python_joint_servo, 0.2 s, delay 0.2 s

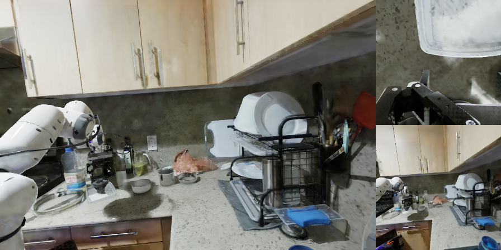R joints 36 50 25 -75 -20 120 -14, 432 601 48, -3 1 -100, -97 23 3, 83. Camera 83 -651 481, 68 73 -11, 72 -69 -7
arm.servo_j([0.629, 0.879, 0.441, -1.314, -0.356, 2.094, -0.249])
arm.gripper.move(0.083)

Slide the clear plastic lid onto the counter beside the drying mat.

arm.servo_j([0.641, 0.912, 0.437, -1.278, -0.393, 2.096, -0.211])
arm.gripper.move(0.084)
